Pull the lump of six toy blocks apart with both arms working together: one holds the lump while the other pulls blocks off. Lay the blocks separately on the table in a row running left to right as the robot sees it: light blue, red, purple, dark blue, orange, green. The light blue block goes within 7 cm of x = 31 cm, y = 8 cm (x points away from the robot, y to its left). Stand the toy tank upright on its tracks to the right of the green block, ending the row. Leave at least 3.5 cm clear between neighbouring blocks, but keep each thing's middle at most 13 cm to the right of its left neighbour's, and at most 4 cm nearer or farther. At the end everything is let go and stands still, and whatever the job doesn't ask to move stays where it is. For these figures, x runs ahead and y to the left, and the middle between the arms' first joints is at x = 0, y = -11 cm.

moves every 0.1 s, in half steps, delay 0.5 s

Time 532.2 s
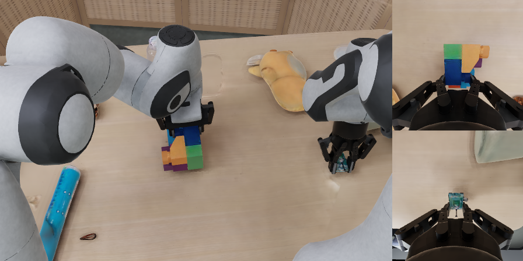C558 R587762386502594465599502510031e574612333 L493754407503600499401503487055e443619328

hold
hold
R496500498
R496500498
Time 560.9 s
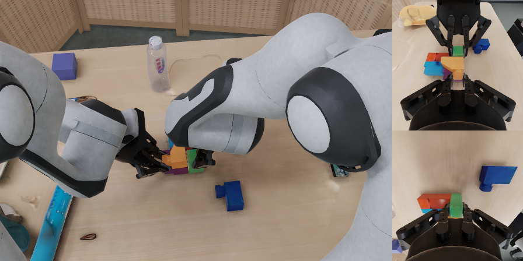C558 R499760391473596496513499401029e550612332 L479760389564576509514499401023e426617322

R541458515 L535436462498506504490
R541466515 L556466454497504506490
R541470515 L577492449496504504490
R529472511 L562502455
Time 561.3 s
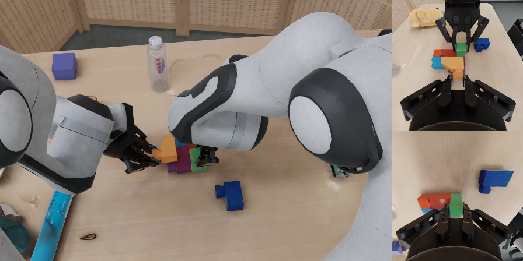C558 R501759392474596495513498401029e551611331 L475755391565575510515501401023e428614318

R527474511 L563508461
R529472513 L564510467
R534472516 L574510468
R525472513 L560510473
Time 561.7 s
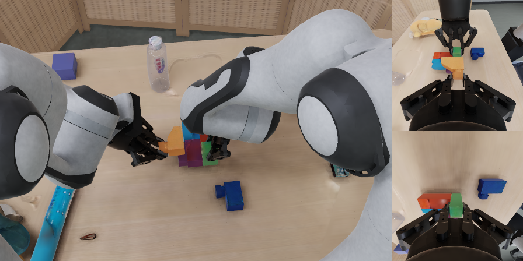C558 R508756395474597495512498401029e553610329 L481745389565576509513501401023e435608310

R526472515 L564512473
R528472517 L568514474
R532470520504498500490 L578516473
R524470519 L563516479
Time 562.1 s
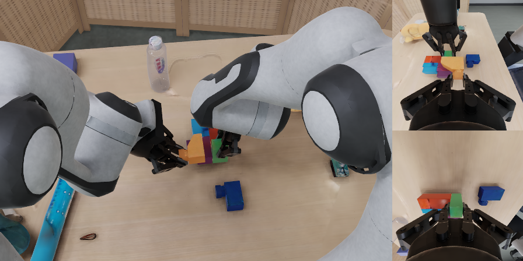C558 R514756397475597495512498401029e555610329 L493745384565575508512500401023e439608309

R524470521 L569514482
R523470523506498503490 L572514484
R529470526506498503490 L583514484
R519470522504498502490 L566514488
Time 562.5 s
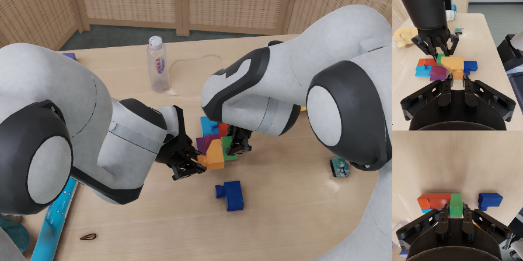C558 R521757399475597495511498401029e557610329 L505746380564576508512500401023e442608310

R519474524 L570514486502502502490
R515478524504496502490 L574514489
R517482526504496502490 L584516486
R511484523504496502490 L570514490
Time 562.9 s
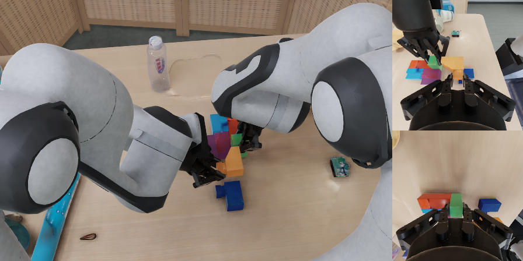C558 R527757401476597495511498401029e559610329 L516747376564577507513499401023e445610313

R504494521 L566530490
R494502517 L555540494
R488506517 L551548496
R486504518 L540544501
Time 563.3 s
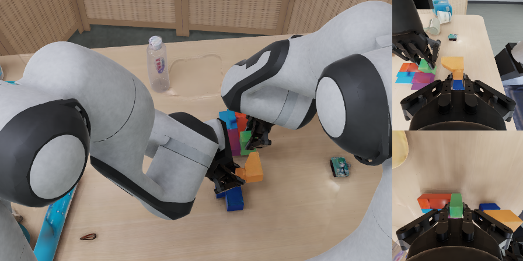C558 R531756402476597495510498401029e560610330 L525748373563577507514498401023e447612317

R485498520506498503490 L523548507
R487492523506498503490 L511546513504504500490
R487488525508500503490 L502544514506504501490
R487486525508500503490 L498540514506504501490
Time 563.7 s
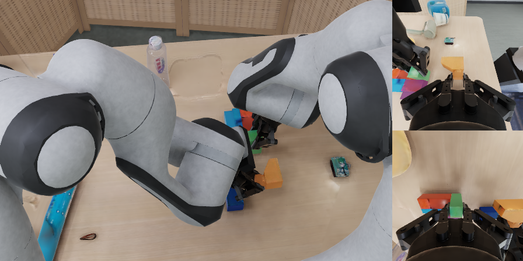C558 R534758403476597495511497401029e561610331 L536751370563577508514498401023e450616323

R485488522508500503490 L501534512504504500490
R486488518506500503490 L503530510
R486492512 L503526510
R489496505 L503526510504504500490
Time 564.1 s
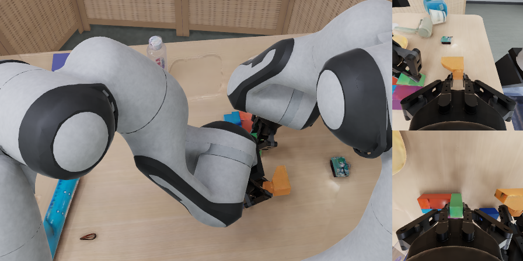C558 R535759402476597494512497401029e561611332 L539756369563577507513498401023e452620328

R494498501 L503522510506504501490
L503516510506504499490
L503512510504504498490
L503506510
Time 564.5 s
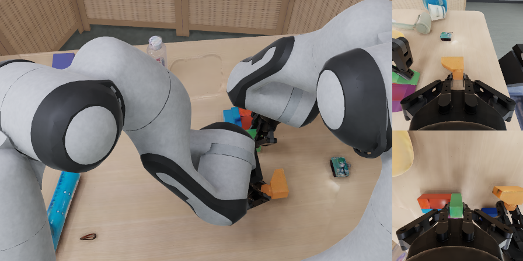C558 R534758405475597496512499401029e561611332 L539760369563577507513498401023e454623332

L503504510
L503504510
L503504510
L501504508
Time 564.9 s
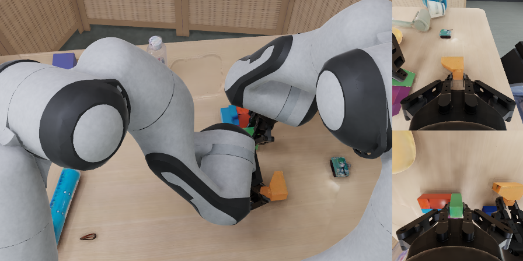C558 R533757406474597497512500401029e560611332 L539763369562578507513498401023e455624333

L501504506
L502502502
hold
hold
hold
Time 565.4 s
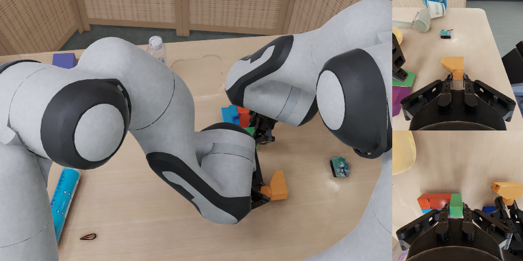C558 R533757406474597497512500401029e561611332 L539763370563578507513499401023e455625333

hold
hold
R500504498 L500506502502500502490
R500506498 L502514504503500506490
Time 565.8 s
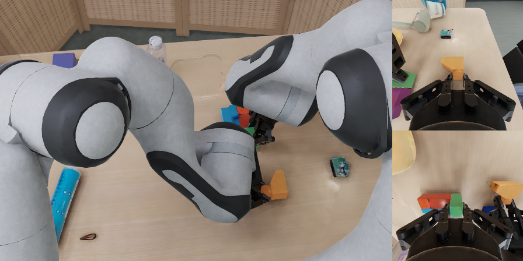C558 R533757406474597497512500401029e561611332 L540763371563577507512500401023e455626334

R500510498500500502490 L502520504503500506490
R500512500 L504522500
R500508500 L504522498
R500506502 L502518498
L502514500
R498500504 L502512502
R500500504 L502510502500496502525
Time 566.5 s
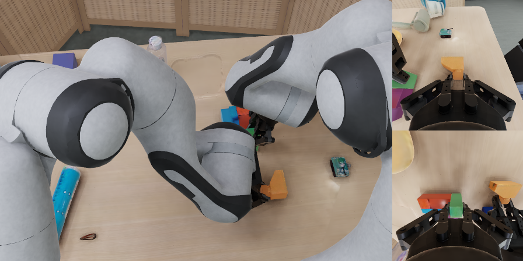C558 R533758405474596496512499401029e561611333 L539765371563578508510501401023e456626334

L502510502500496502525
L502510502500496502525
L502510498500498502517
L503508494498498502509
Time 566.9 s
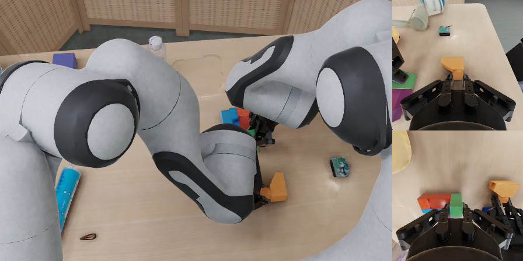C558 R533759405474596496512499401029e561611333 L540767371562578508510502401023e457627335

L503508492
L503506494
L503506494
L500504496
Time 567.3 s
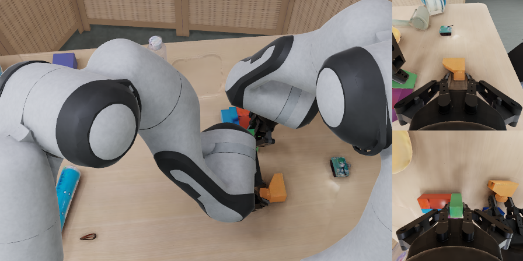C558 R533759405474596497512500401029e561611333 L539767372562578509511502401047e458627335

L500504496
L500504498
L500504498
L500504498
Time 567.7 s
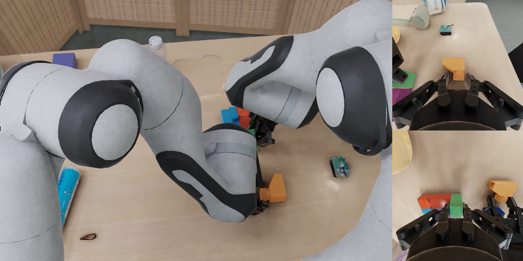C558 R533759405474596497512500401029e561611333 L540768371562578509512502401048e458628335

L500504498
L487486494
L473468493
L452446494500500500531
L432426496500500500531
L417406502500498500528
L427416503500498500519
L427432520500498498511
L428452534
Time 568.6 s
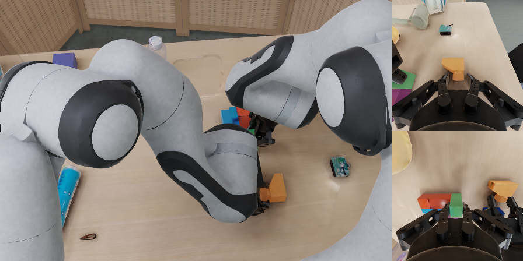C558 R533759405474596497512500401029e561611333 L539767371561579508511501401051e457626334

L424466549
L437474539
L436478545
L436480549494498497500
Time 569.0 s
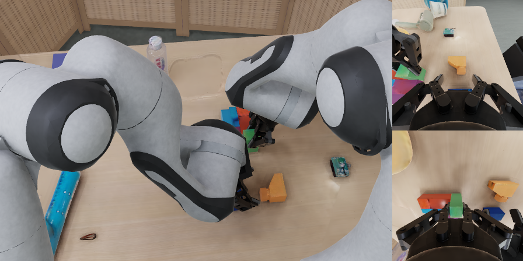C558 R533759405474596497512500401029e561611334 L531759374561578509511502401079e450621330

L434478561494498497500
L446476552496498498500
L445476556496498496500
L445478558495498495500
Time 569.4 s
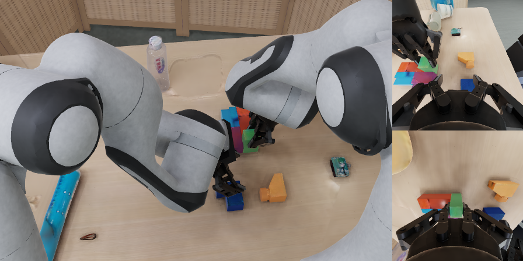C558 R533759405474596497512500401029e561611334 L524757382562578509511503401079e447619328

L440478567495498495500
L449480554494498497500
L463498558495498495500
L477512558493498495500
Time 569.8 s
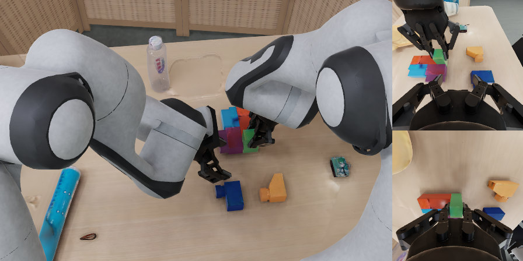C558 R533759405473596497512500401029e561612334 L516757391562578509511503401079e444619328

L486516549493498495500
L504526535492498497500
L518526520494498497500
L527524509
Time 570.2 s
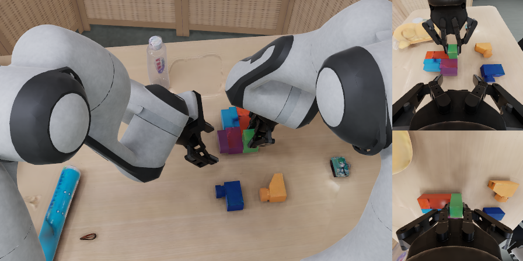C558 R533759405473596497512500401029e561612334 L509756400563577509511503401079e442621330

L527520507
L521514509
L511504509
L507500511
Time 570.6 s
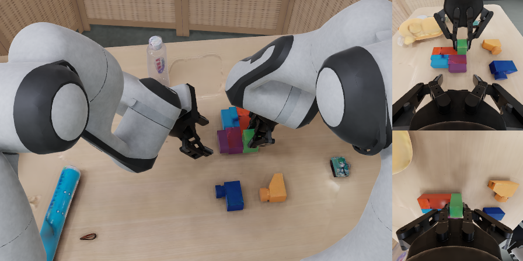C558 R533759405473596497512500401029e561612334 L508761406564576508512501401079e440625335

L505496511
L505496511
L507498511
L509498509
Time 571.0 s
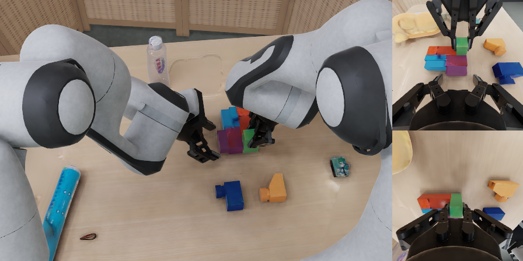C558 R533759405473596497512500401029e561612334 L513765406564576507511500401079e441629339

L505494509
L501490508
L499486510
L497482510
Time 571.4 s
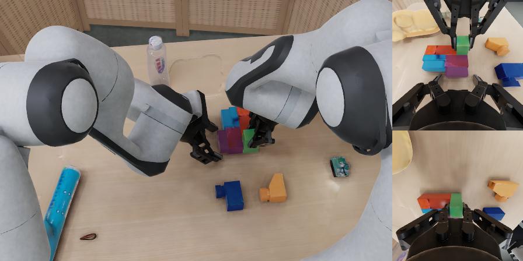C558 R533759405473596497512500401029e561612334 L514767406564576507512499401079e442631340

L497484508
L498486502
L496488498
L496488496
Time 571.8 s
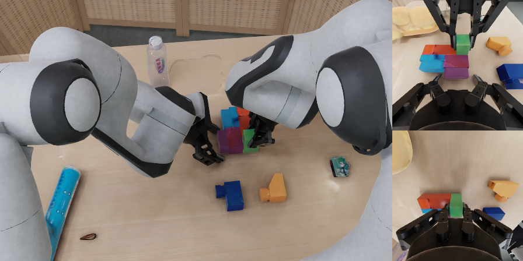C558 R533759405473596497512500401029e561612334 L515769406564576507512499401079e442633341

L495490495
L495494493
L495498491
L497500492
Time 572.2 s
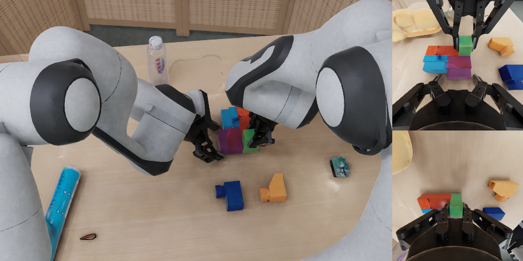C558 R533759405473596497512500401029e561612334 L515768408564576508512500401079e442633341

L499500494
hold
hold
hold
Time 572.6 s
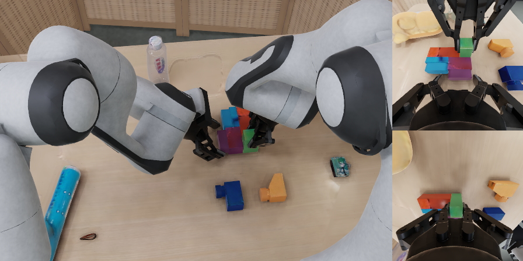C558 R533759405473596497512500401029e561612334 L515767408564576509512501401079e442632341

hold
L508502501
L514504500
L514504500
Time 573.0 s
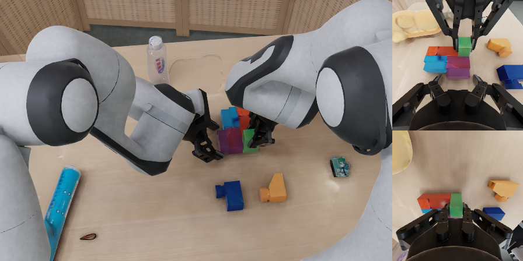C558 R533759405473596497512500401029e561612334 L514767407564577508512500401079e442631341

L512504501
L506504503
L502504502
L502504502500502500460
L502504502500502500460
L502504502500500500460
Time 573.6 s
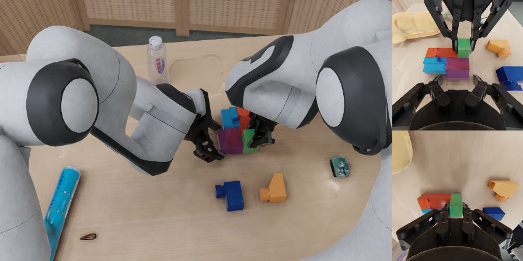C558 R533759405473596497512500401029e561612334 L515766407564576508512500401079e442631340

L502504502500500500460
L502504502500500500460
L502504502500500500460
L502504502500500500460
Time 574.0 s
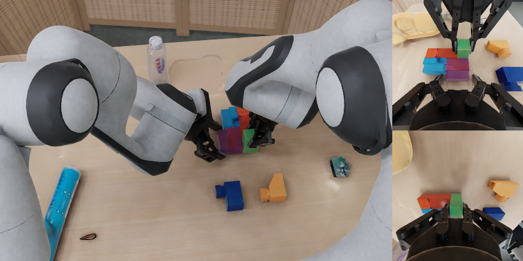C558 R533759405473596497512500401029e561612334 L516766407564576507512500401067e442631340

L502504502500500500460
L502504502
L502504502
L502504502
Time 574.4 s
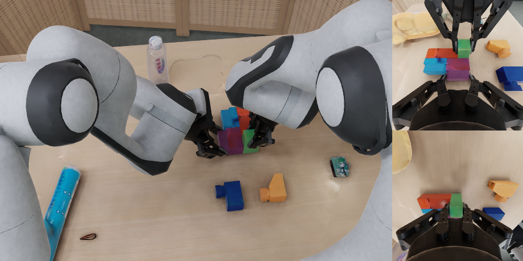C558 R533759405473596496512500401029e561612334 L515766407564576508512500401052e442631340

L502504502
R506498503 L502504502
R510496503 L502504502
R518496504
R524496505
R532496504
R536494502 L496504500
R538494500 L494504499
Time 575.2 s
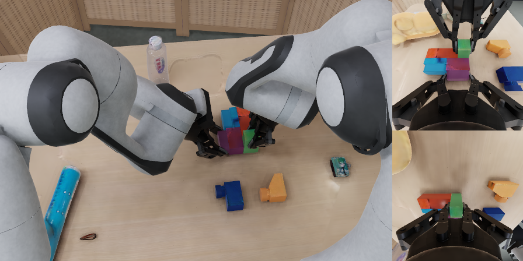C558 R533759405473596496512499401029e561612334 L516766407564577507511500401052e442631340

R536492498 L494502499
R529488493
R523482491
R520476488
